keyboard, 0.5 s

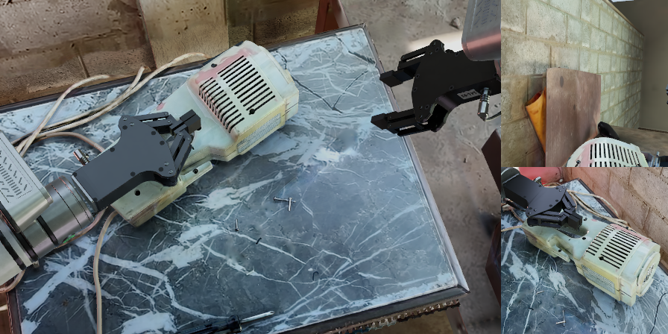R 143 638 333, -59 79 15, 24 -1 97, 45. L -64 681 328, 77 8 64, 64 -5 -77, 3. Camera 790, 0 93 38, 100 0 0

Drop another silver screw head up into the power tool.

L> a2 f15 w4 i6 x3
